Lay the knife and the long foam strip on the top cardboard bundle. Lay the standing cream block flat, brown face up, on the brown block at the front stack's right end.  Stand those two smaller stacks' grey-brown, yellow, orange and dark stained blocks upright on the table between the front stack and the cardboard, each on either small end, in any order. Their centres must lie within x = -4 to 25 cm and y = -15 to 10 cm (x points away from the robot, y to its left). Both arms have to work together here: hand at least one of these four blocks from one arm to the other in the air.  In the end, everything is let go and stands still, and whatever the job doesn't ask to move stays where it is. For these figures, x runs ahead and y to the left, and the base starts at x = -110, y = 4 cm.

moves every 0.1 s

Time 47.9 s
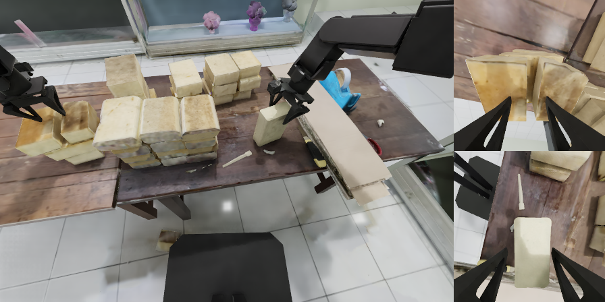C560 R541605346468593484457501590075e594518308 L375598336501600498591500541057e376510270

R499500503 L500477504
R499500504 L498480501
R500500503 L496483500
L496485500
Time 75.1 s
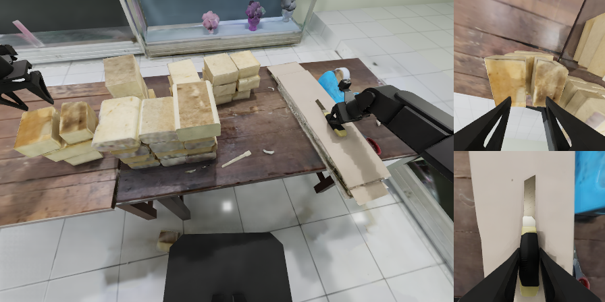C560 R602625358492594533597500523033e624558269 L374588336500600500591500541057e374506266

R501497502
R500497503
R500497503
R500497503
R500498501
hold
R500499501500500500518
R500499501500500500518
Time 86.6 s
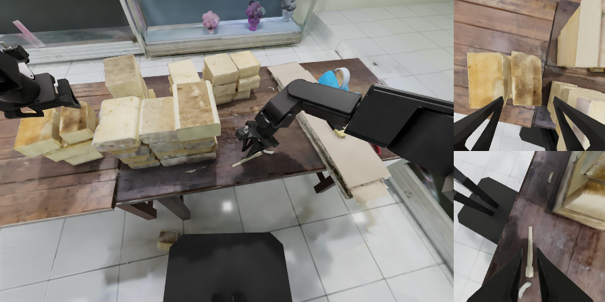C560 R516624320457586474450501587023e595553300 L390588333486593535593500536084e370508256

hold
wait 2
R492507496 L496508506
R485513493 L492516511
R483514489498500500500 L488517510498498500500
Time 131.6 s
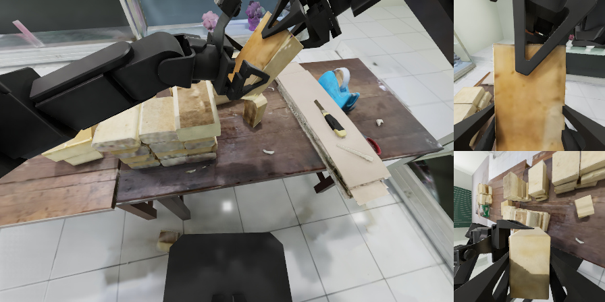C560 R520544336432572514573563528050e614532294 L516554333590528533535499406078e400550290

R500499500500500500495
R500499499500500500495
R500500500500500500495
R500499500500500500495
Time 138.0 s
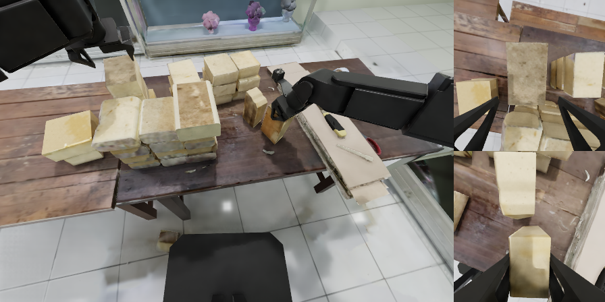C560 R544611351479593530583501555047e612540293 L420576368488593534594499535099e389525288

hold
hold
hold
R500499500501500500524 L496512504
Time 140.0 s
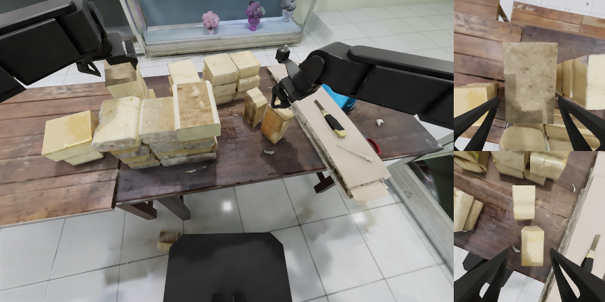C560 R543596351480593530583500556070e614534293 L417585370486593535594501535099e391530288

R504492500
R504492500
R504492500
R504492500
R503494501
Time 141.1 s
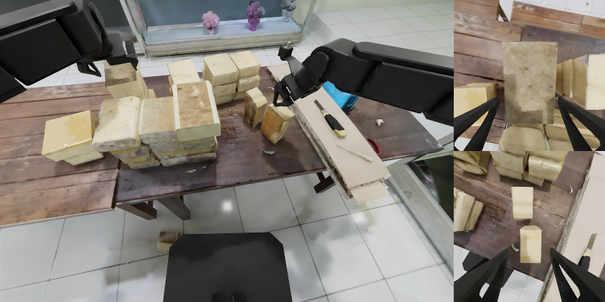C560 R544594352480593531583500555070e615533293 L417586370486593535594501535099e391531288

L501507500
L499507500
L498506501
L498506500
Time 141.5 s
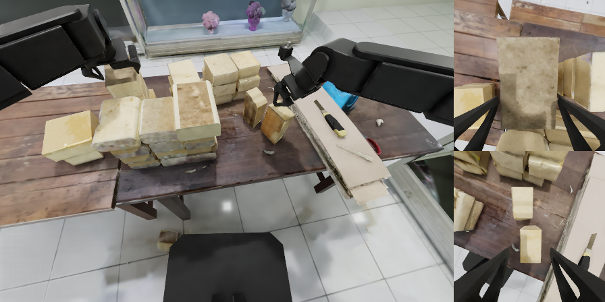C560 R544594352480593531583500555070e615533293 L418588370486593535594501534099e391532288

L499507500
L499507501500499499500
L499506501
L498506500
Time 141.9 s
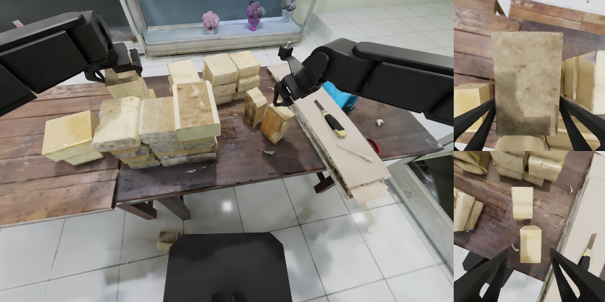C560 R544594352480593531583500555070e615533293 L418591370487593535594500535099e392534288

L498506500
L499507500
L499507501
L499506501
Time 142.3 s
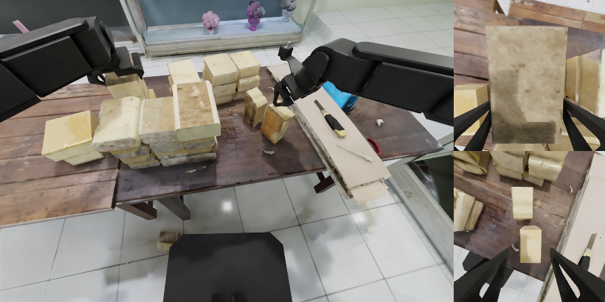C560 R544594352480593531583500555070e615533293 L418594370487593535594500535099e392535288

L499506500
L498503500
hold
L498499501
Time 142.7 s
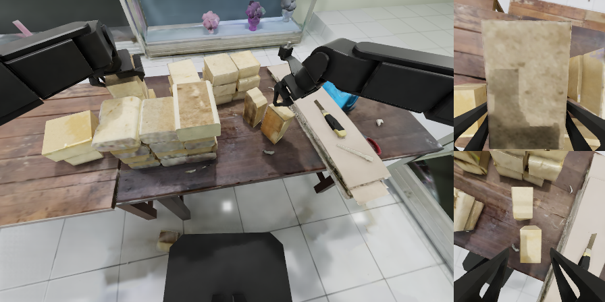C560 R544594352480593531583500555070e615533293 L418595370487593534594500535099e392536288

L498499501
L498499501
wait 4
L500499501500500500495
L500499501500500500495
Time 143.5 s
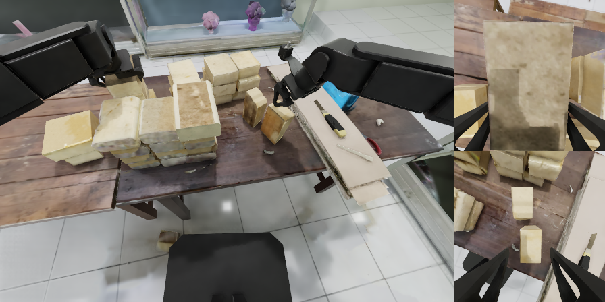C560 R544594352480593531583500555070e615533293 L418595370487593534594500535096e392536288

L500499501500500500495
L501499500500500500495
L501499500500500500495
L501498500500500500495
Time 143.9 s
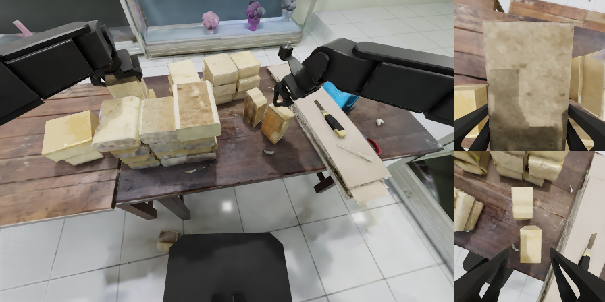C560 R544594352480593531583500555070e615533293 L418595370487593534594500535089e392536288

L501498500500500500495
L501499500500500500495
L501500500500500500495
L500500500500500500495
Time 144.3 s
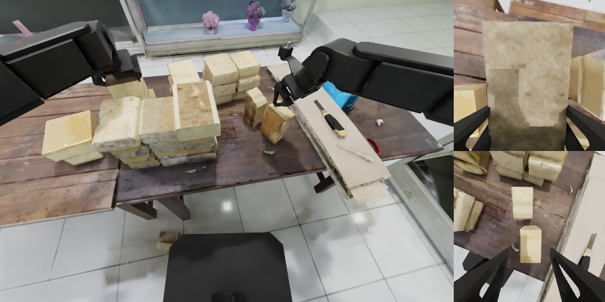C560 R544594352480593531583500555070e615533293 L418595370487593534594500535083e392536288

L500499500500500500495
L500499500500500500495
L500500500500500500495
L500500500500500500508
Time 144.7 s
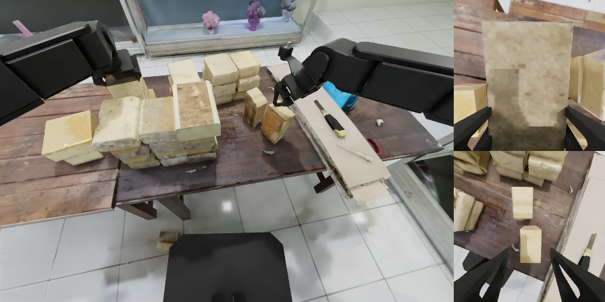C560 R544594352480593531583500555070e615533293 L418595370487593534594500535080e392536289

hold
L501485499
L502470499
L502464502
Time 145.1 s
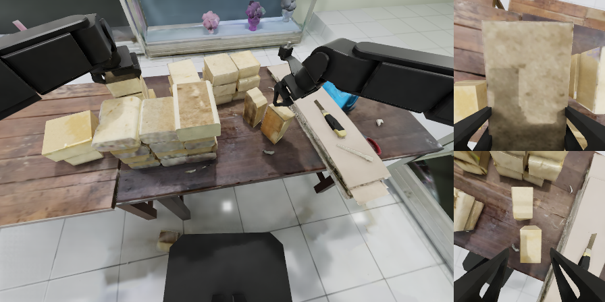C560 R544594352480593531583500555070e615533293 L420591369488594532593499536080e392534289

L507464501507506499500
L510471494508511498500
L518475489509514496500
L524477488511515495500
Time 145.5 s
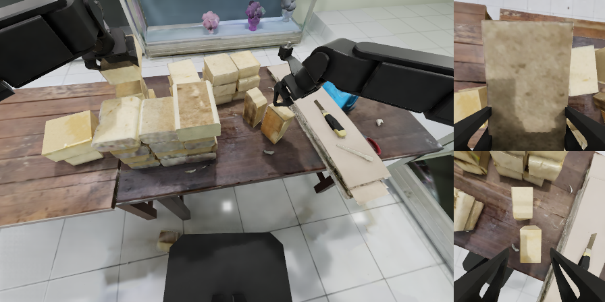C560 R544594352480593531583500555070e615533293 L426579369497590544598493521080e388531285

L528481485511516495500
L527487481508516495500
L526486482508516496500
L525482485510515496500e490510484
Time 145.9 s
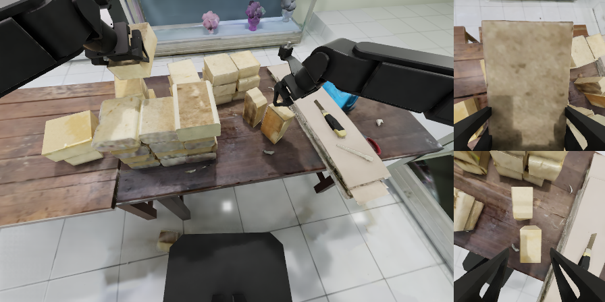C560 R544594352480593531583500555070e615533293 L438572364514582555599485497080e383532279

L525483484510515495500e491512484
L525485484510515495500
L523484484510515496500
L524484484509515495500
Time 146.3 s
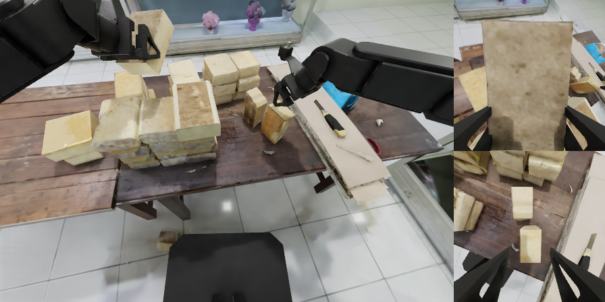C560 R544594352480593531583500555070e615533293 L449565359533572561594481472080e381536275

L525488484509514495500
L524489485509514496500
R501485498498501504500 L521491485508513497500
R502470495496503508500 L517493488507510497500
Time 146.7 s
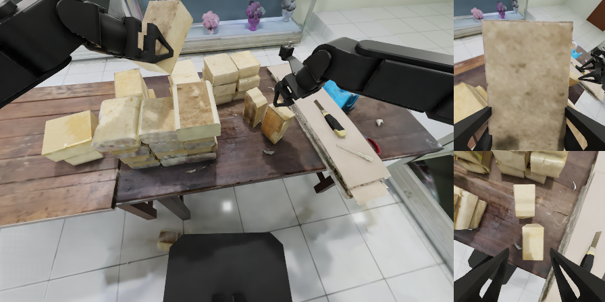C560 R544592350477593527584505554070e616532292 L460560354550561562585480451080e380537273

R505460499498503509500 L514495489506509497500
R503459499498503509500 L518496488506510497500
R502462497497503509500 L521495487506510497500
R501463497497503509500 L523496487506509498500e504512501
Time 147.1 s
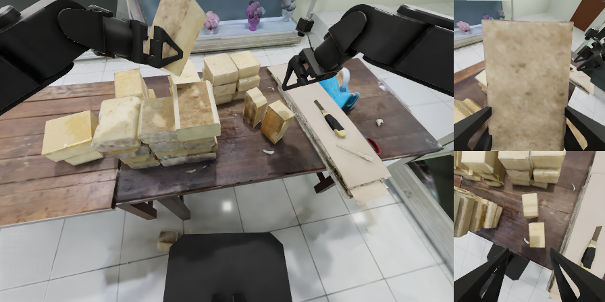C560 R545577348466591522585520549070e621527288 L468557350560554559577482439080e380539272

R503462498497504509500 L529497485506510497500e507515504
R504462497497504510500e509496490 L536498482506512496500
R503462497498503509500e508496490 L535498482506511497500
R502464496498503510500 L534501483506510497500
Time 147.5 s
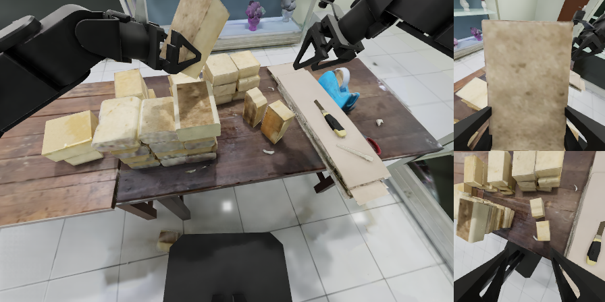C560 R546562346455587519583534543070e624525284 L480554346570545555567485427080e383543275

R500466495497503510500 L536505482506511497500
R501465497497504509500 L537508481505512497500
R499467497497504509500 L536507482505512497500
R497470496497503510500 L535507483505511497500
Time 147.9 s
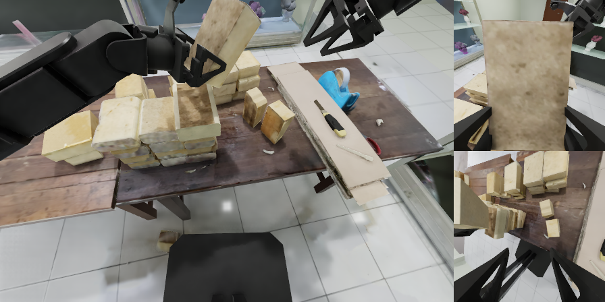C560 R545550344444581515580548536070e626523282 L495555339581536547553490416080e389548280

R497472495497503509500 L534509484505510498500e519521509
R492471493498503506505e501488499 L534510483505510498500e520521509
R485469490500501505505e498486503 L534508484504510496500
R483472489501500503500 L529506489505508497500
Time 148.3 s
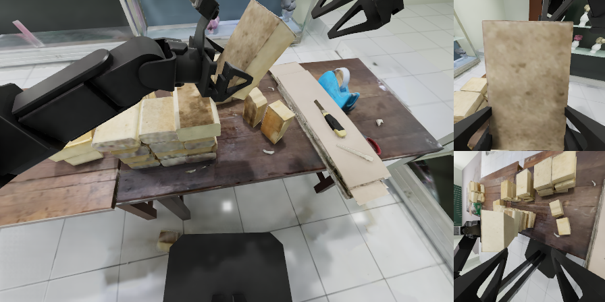C560 R543539341438577515577557530074e627519282 L509556333588529537540496408080e396554284

R486486492 L519507494503505499500
R483488494500499502505 L508507497
R479490493500499503505 L499506501
R478491492501497503500 L498505501
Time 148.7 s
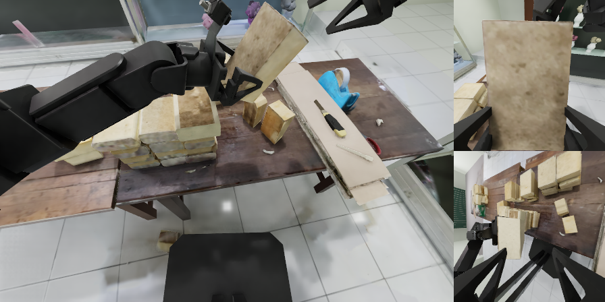C560 R538535338436575515576559528078e625518283 L513556331590527535537497407080e398555286

R482492493500498502500 L498505501
R486493496 L498505501
R486493496e492508510 L498505501
R487494495500498502500e492510509 L499504500
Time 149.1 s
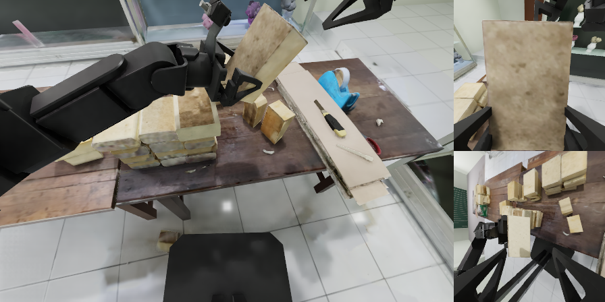C560 R535531337435574516575560528078e624519286 L513557331590527535537498407080e398556286

R486496496500498503500 L499502500
R488503495
R489502496
R491501497
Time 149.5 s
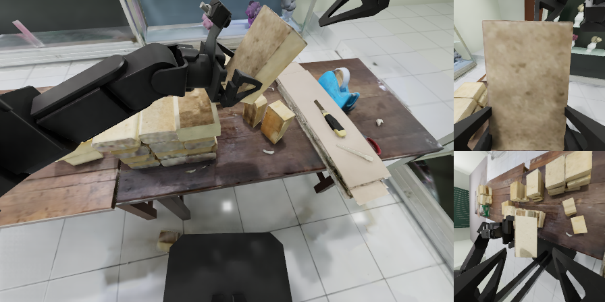C560 R533531336434574515575561528078e622519287 L513557331590527535537497407080e398556285

R493501498
R495502499
R495501499
R495501499
R495502499
R495502499
